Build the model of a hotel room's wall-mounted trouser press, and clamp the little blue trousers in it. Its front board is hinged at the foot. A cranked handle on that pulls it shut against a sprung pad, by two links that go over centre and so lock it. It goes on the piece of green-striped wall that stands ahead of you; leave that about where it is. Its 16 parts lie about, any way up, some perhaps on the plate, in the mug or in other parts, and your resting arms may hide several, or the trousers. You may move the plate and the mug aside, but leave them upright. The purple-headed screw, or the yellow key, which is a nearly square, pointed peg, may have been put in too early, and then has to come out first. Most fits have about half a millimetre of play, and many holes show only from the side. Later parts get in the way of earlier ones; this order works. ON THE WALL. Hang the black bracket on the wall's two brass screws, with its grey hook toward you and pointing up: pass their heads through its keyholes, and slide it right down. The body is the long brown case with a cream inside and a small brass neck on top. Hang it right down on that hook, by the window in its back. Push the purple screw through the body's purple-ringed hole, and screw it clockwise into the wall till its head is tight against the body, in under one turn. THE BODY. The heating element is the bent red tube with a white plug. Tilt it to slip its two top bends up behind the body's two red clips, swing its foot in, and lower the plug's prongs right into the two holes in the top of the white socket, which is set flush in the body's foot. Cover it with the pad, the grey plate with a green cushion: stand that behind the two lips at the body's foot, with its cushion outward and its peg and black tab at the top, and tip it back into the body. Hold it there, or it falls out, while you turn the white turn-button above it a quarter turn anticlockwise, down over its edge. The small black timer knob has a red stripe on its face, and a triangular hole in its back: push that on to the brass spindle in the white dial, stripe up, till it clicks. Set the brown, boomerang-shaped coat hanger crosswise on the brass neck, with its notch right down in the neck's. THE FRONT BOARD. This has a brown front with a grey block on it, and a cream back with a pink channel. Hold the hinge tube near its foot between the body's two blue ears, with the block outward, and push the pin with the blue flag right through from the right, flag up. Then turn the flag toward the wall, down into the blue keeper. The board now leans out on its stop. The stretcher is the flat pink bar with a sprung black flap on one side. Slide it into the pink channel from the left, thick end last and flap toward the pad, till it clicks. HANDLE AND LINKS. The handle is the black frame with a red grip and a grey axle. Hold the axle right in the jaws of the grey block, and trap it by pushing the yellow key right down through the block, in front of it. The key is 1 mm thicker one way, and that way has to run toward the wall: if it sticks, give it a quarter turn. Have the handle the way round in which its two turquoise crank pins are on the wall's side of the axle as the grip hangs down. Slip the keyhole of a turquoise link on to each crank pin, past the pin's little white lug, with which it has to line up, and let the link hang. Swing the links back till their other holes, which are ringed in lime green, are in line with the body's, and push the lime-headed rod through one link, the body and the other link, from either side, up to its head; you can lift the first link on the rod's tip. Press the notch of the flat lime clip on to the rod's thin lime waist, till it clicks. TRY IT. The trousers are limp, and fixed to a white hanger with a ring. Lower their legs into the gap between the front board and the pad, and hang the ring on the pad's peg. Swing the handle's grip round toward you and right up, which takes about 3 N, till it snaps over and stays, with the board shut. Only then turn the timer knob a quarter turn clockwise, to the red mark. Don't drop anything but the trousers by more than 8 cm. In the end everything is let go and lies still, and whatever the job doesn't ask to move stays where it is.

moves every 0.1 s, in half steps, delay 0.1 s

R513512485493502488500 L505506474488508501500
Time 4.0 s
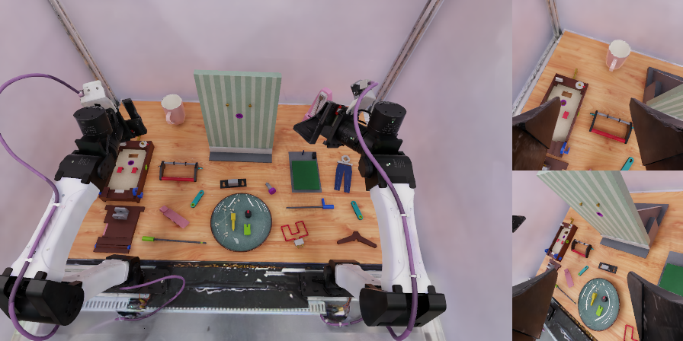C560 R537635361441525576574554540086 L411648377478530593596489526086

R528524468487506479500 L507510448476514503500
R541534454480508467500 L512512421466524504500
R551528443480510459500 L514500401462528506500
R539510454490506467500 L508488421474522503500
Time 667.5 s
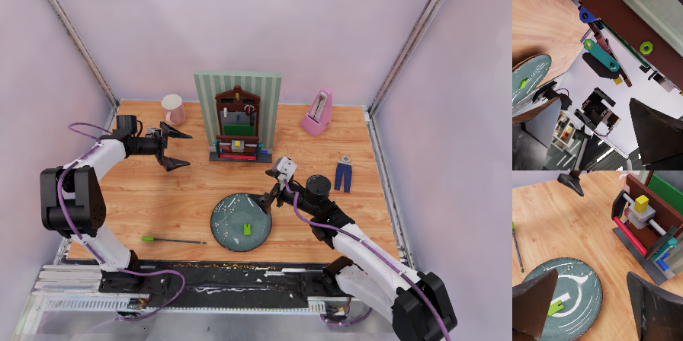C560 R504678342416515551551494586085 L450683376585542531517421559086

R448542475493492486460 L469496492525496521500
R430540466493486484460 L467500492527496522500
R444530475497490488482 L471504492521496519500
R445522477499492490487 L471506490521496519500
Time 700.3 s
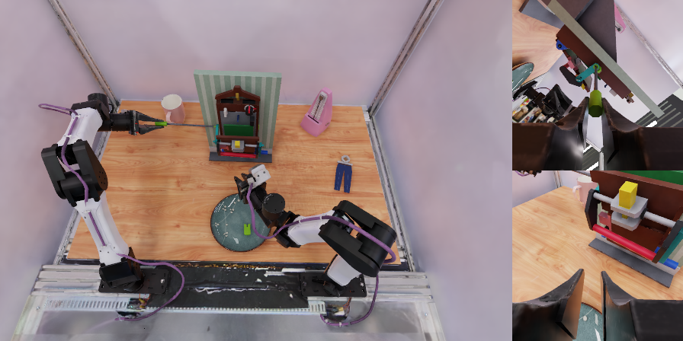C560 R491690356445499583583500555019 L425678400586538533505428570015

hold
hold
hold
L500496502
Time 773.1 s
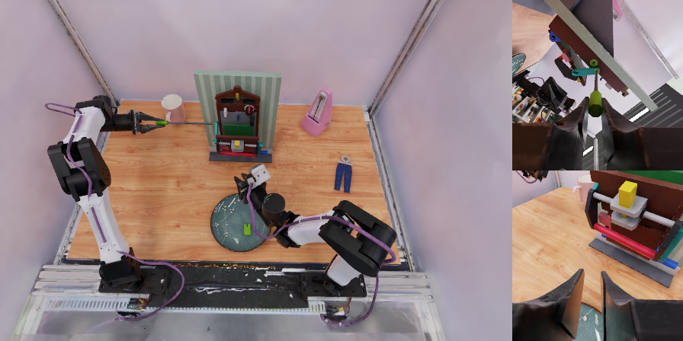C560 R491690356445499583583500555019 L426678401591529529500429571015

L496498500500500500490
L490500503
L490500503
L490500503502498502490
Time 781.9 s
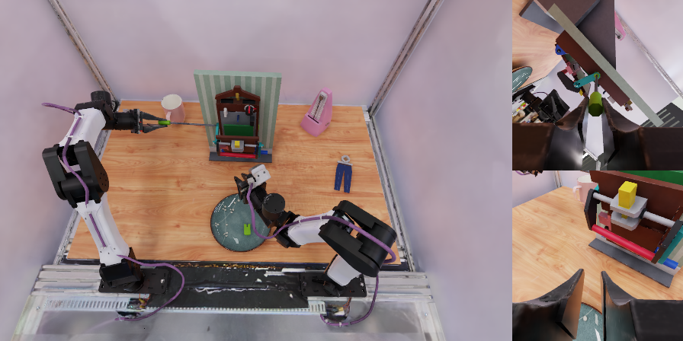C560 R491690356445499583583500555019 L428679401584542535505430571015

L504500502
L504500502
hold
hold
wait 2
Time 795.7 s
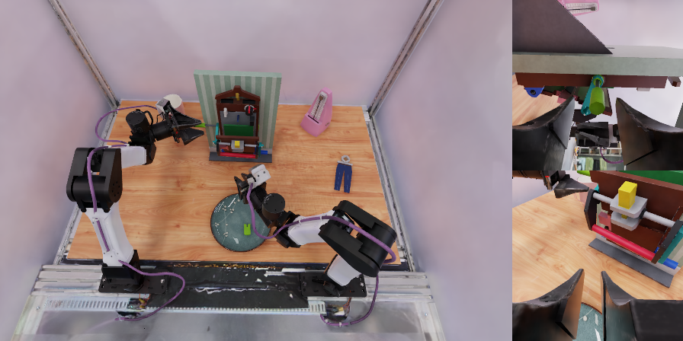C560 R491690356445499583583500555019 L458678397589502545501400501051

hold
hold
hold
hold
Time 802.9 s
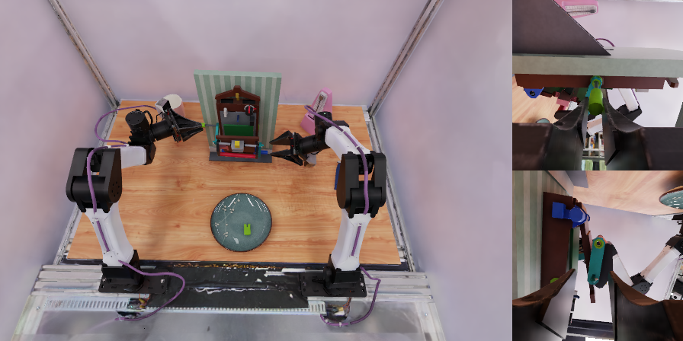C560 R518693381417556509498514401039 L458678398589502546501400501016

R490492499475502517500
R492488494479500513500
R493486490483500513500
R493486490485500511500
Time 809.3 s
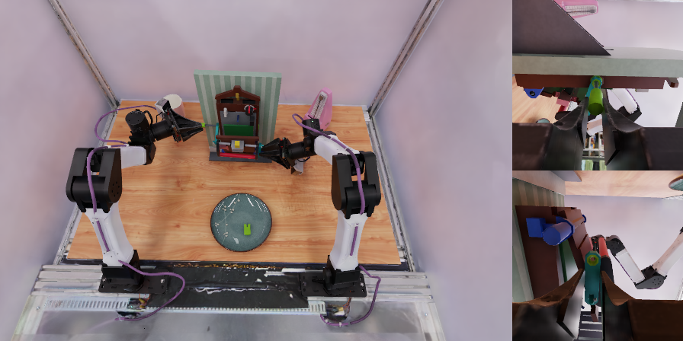C560 R509696380413548508494504400018 L458678398589502546501400501016

R501494526562498494490
R503492526566500494490
R506488528568502492490
R506486528570504490490
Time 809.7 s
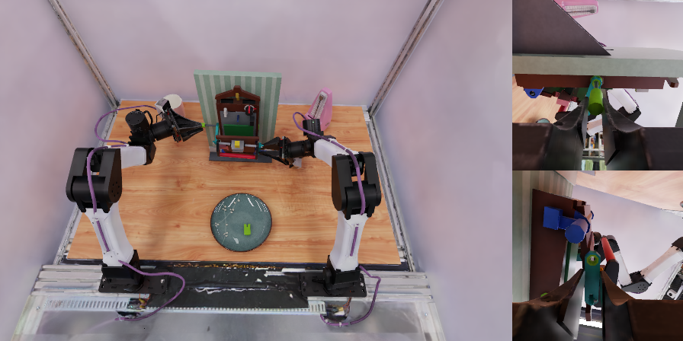C560 R508696382411543516496527404018 L458678398589502546501400501016

R506484528571506488490
R506482528571506488490
R506480528573506488490
R506478528573506488490
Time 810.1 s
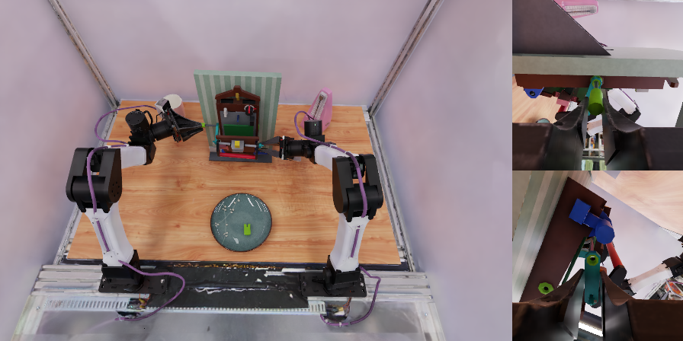C560 R508695385412538527495551414018 L458678398589502546501400501016

R505476526573506488490
R505474526574508490490
R505472524574508490490
R505472524574508490490
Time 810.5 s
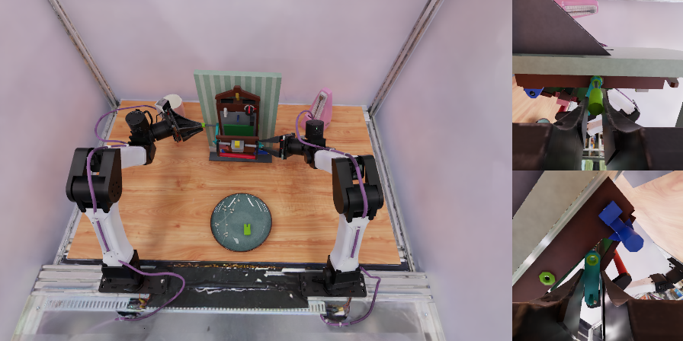C560 R508694388412530537496572431018 L458678398589502546501400501016

R505470522574508490490
R505468522574508490490
R505466520574508492490
R505466520576508492490
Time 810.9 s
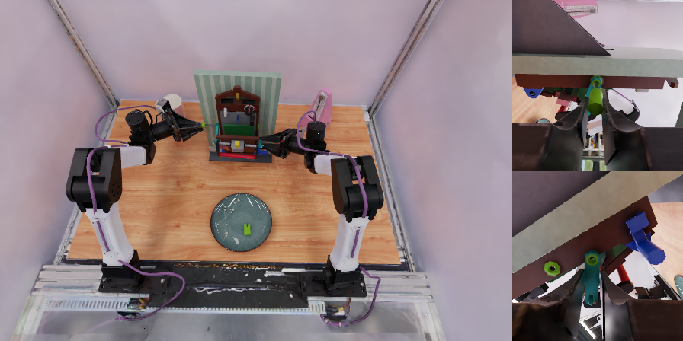C560 R509691390413521545496588452018 L458678398589502546501400501016

R505464518576508494490
R503464516576506494490
R505462514576506496490
R505462514576508496490
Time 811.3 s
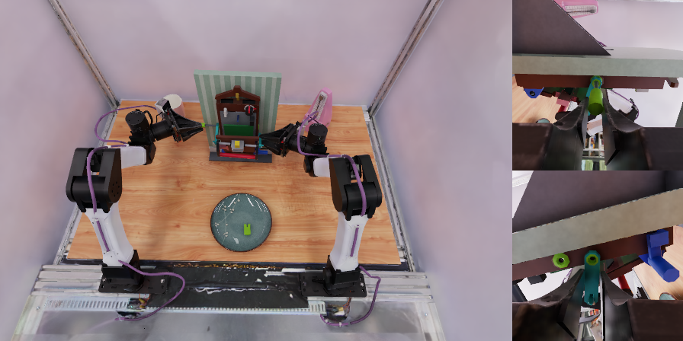C560 R509689391414509549498597478018 L458678398589502546501400501016

R505460510576508496490
R506460508576510496490
R506460508576510496490
R506460506576510496490
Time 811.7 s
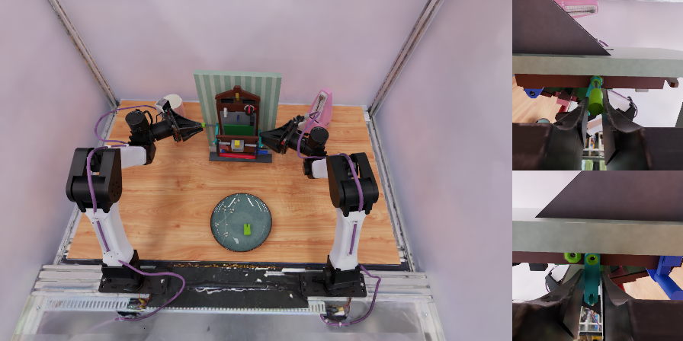C560 R509686392413496550498600505018 L458678398589502546501400501016

R506466506560510497490
R506472508546510497490
R504476508534510498490
R504478508526508499490
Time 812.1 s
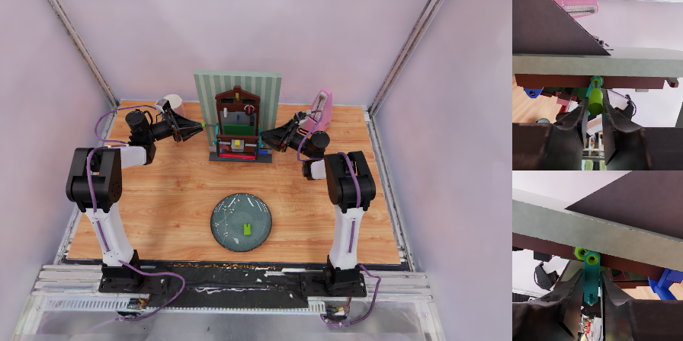C560 R509684392414487549499597524018 L458678398589502546501400501016

R504480508522508499490
R505482510520508499490
R505482510516508499490
R505486510512508499490
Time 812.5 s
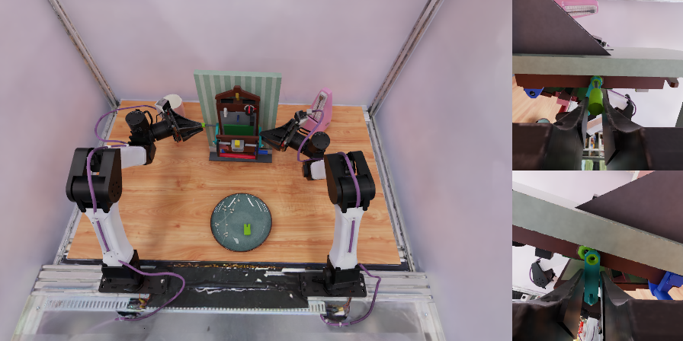C560 R509683392414485548500595530018 L458678398589502546501400501016

R504488508506506502490
R502490508
R502492506
R502494504
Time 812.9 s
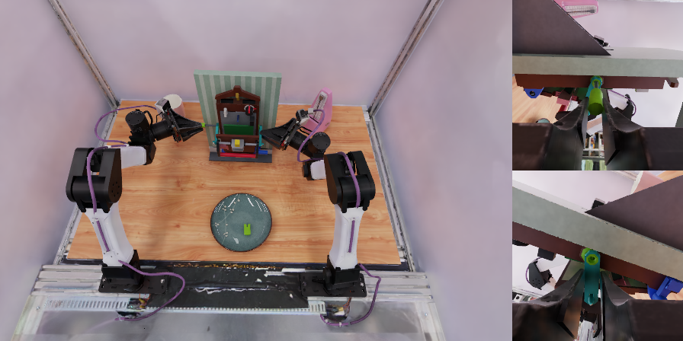C560 R509682393415483550501594534018 L458678398589502546501400501016

R500496502
R500496500
R500496500
R500496500
R500496500
R500496500
hold
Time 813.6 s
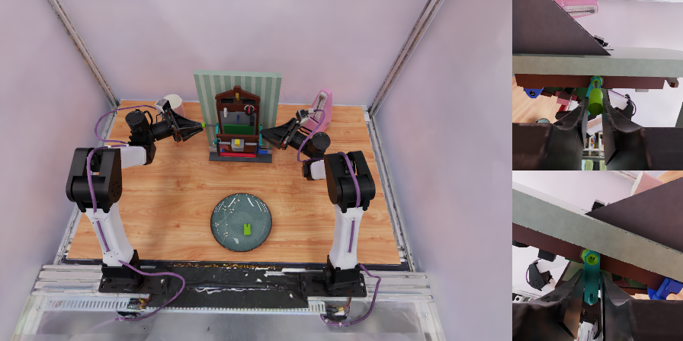C560 R510682393415483550501594534018 L458678398589502546501400501016

hold
hold
hold
hold
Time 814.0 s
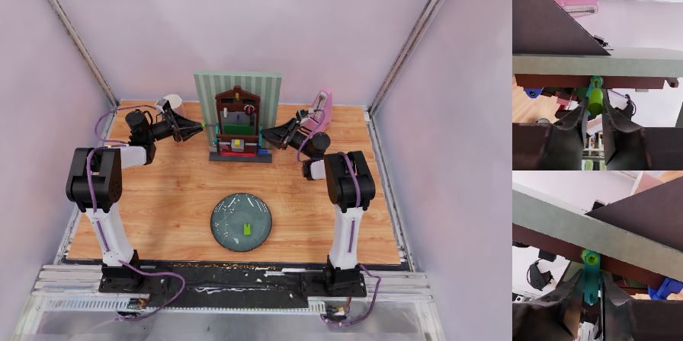C560 R510682393415483550500594533018 L458678398589502546501400501016

hold
hold
hold
hold
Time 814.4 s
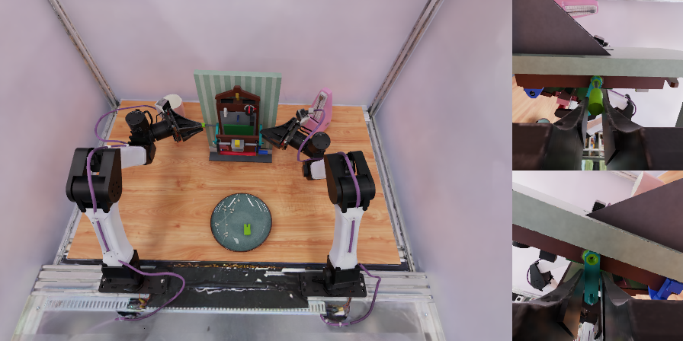C560 R510681394415482550500594533018 L458678398589501546501400501016

R500498498
R498496496
R498496496
R498496496
R498496496
R498496496
R498496498
R498496496
R500496498
R500496496
R498496496
R500496496
R500498496
hold
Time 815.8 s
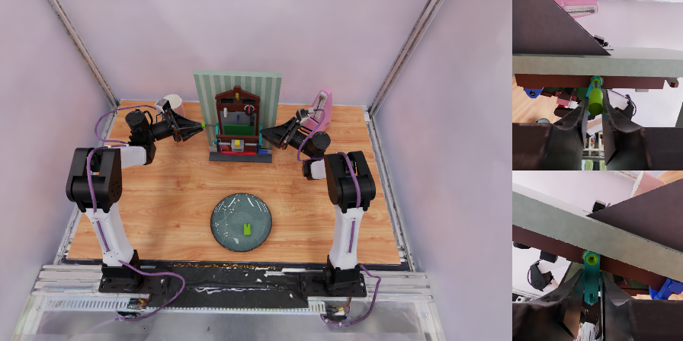C560 R509681394415483550500594533018 L458678398589501546501400501016

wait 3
R498502496 L508500500
R496502494 L512500499
R494500494500498500490 L518500499500502500490
R496500494 L518500499
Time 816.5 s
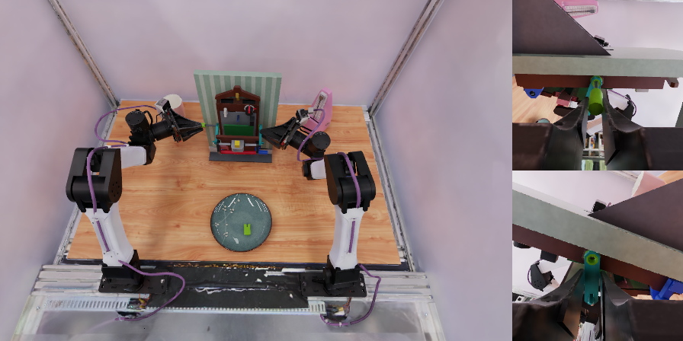C560 R509681393415483550500594533018 L458678398589501546501400501016

R496500496 L520500501
R496500496 L526500501
R496500496 L526500501
R496500496 L532500502
L538500502
R498500498 L538500502
L544498501502502500490
L548498503
L550498503
L554498503
R500500500 L500500500500500500490
L500500500
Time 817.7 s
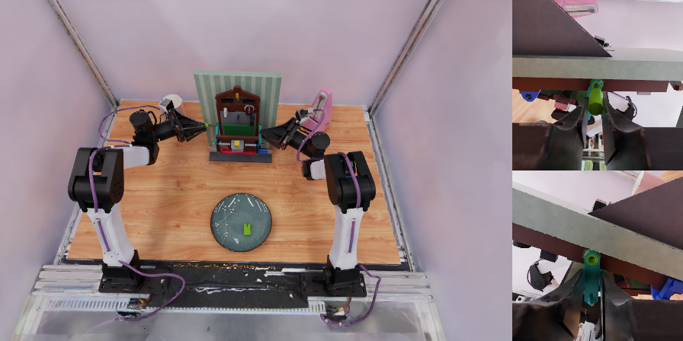C560 R509681393415483550500594533018 L461678398589502546501400501016

L494500500
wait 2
L506500500
L512500501
L520500501
L526500501502502500490
L528500500
L534500502502504500490
L532500502
L536500502
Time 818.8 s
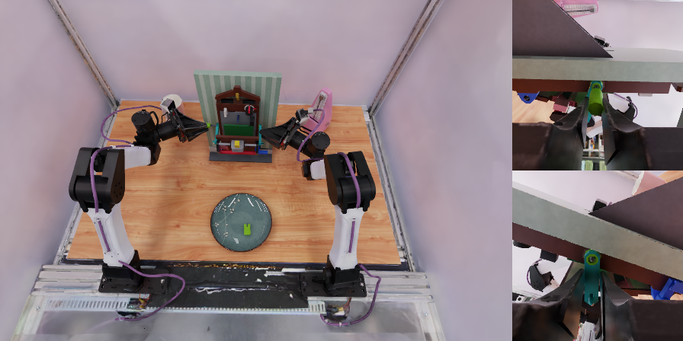C560 R509681393415483550500594533018 L463678398589502546501400501016

L538500502
L538500502
L540500500502506500490
L538500496502510500490
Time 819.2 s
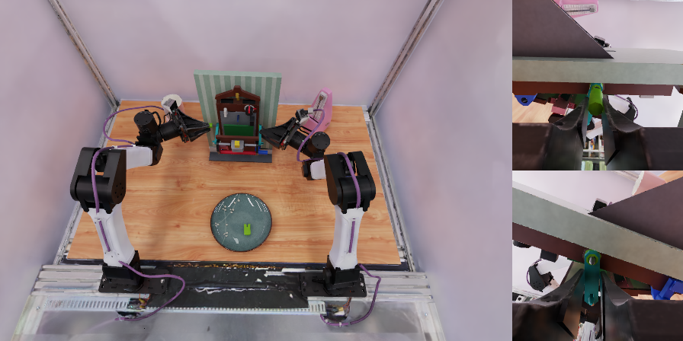C560 R509681393415483550500594533018 L464678398589502546501400501016

L534500496502510500490
L532500498502508500490
L530500496502508500490
L530500496502508500490
L530500498502508500490
L530500498502508500490
L530500498502508500490
L528500496502506500490
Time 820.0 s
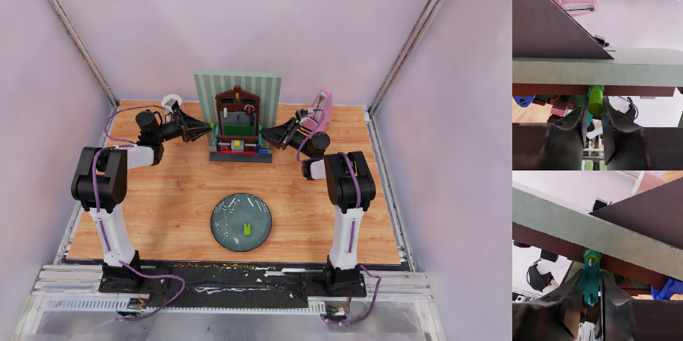C560 R509681393415483550500594533018 L465678398589501546501400501015

L526500499502506500490
L524500499502506500490
L518500499
L510500497
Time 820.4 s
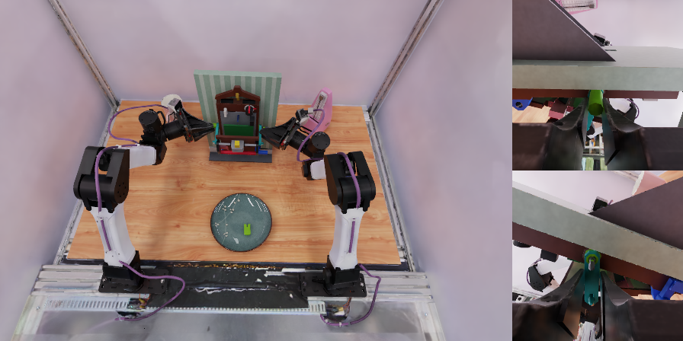C560 R509681393415483550500594533018 L468678398590501544501400500016

L510500497
R502500502 L504500502502500500490
R504500504500502500490 L498500506502498500490
R506500504 L494500508502496500490
R508502506 L491500511
R508502506 L493500510
R508502504 L493500510
R508502506 L492500508
R508500506 L492500508
R508500506 L492500508
R508500506 L492500508
R508500506 L492500508
R506500506 L492500508
R506502504 L492500508
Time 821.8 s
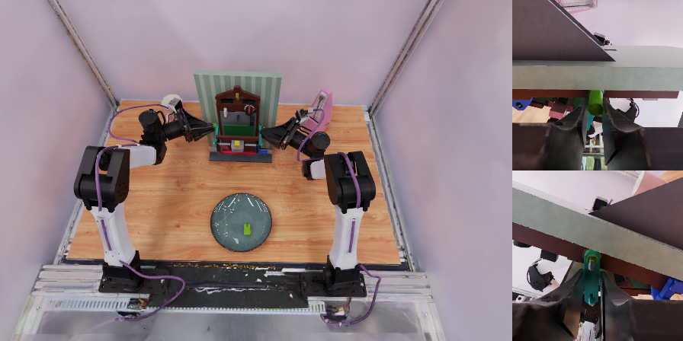C560 R509681393415483550500594533018 L468678397590501543501400500015

L492500508
R500502500500500500523 L492500508
R498500500500500500523 L492500508
R498500500500500500521 L492500508
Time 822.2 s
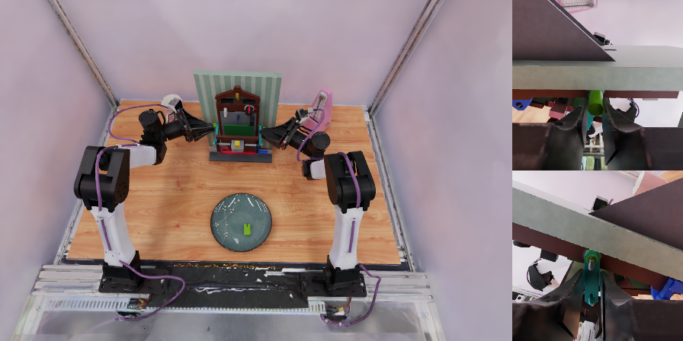C560 R509681393415482549500594534027 L468678397590501543501400500016

L492500508
R500506500 L492500508
R500506500 L492500508
R500506500 L492500508
R500506500 L492500508
R500506500 L492500508
R500506502 L492500508
R500506500 L492500508
R502506502 L492500508
R502506502 L492500508
R500506502 L492500508
R500506500 L492500508
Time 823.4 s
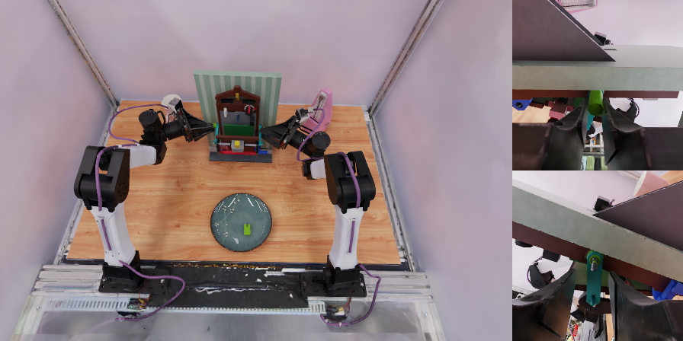C560 R509680393415482549500594534039 L468678397590501543501400500016

R500504500 L492500508
L492500508
L492500508
L492500508
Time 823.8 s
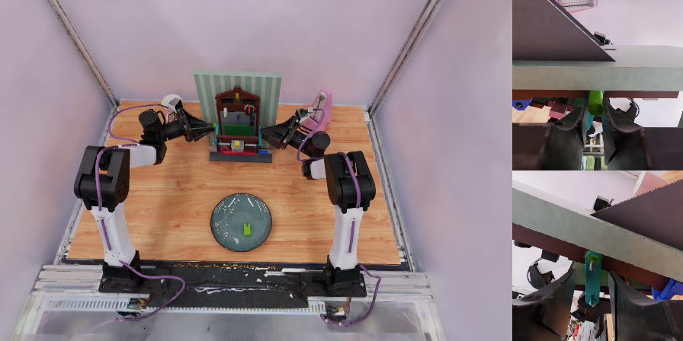C560 R509681393415482549500594534039 L468678397590501543501400500016

L492500508
R514504493 L496500506
R525506487 L498500504500498500490
R529508482 L500500502
R531502478
R525492477
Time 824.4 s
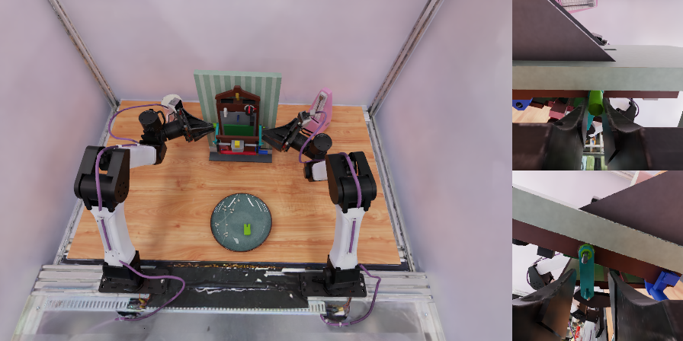C560 R512683393416484552501595531039 L468678397590501543501400500016

R519488475506494500500
R517486475506494500500
R515484475508494502500
R513482475508494502500
